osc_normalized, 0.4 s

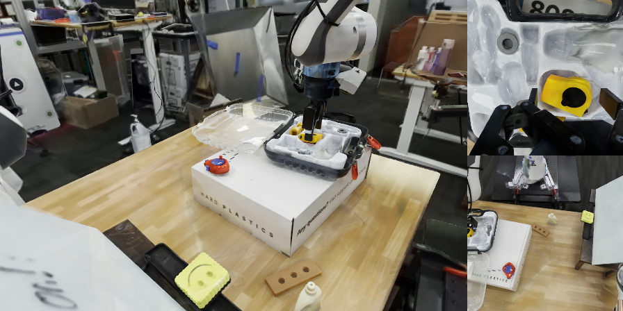R 498 -301 166, 0 0 -100, -5 100 0, 79. Camera 276 455 538, 47 -73 -50, -85 -53 -3

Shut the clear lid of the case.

[0.008, 0.020, 0.290, -0.034, 0.008, 0.133, -0.86]
